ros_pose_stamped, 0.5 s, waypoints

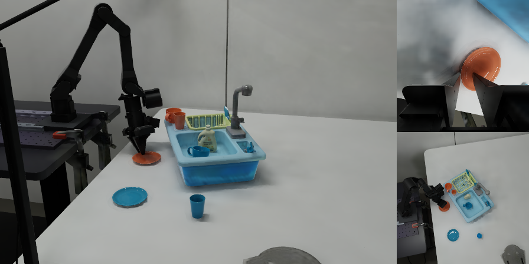R 248 60 17, 22 -25 -94, 61 -72 33, 24. Camera 695 -1136 590, -18 91 -37, 98 20 0
pose: {position: {x: 0.2478, y: 0.0603, z: 0.0172}, orientation: {x: 0.925, y: 0.339, z: 0.062, w: 0.158}}
gripper: {position: 0.0240}

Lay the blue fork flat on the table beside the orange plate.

pose: {position: {x: 0.2797, y: 0.0754, z: 0.1145}, orientation: {x: 0.873, y: 0.457, z: 0.058, w: 0.158}}
gripper: {position: 0.0296}
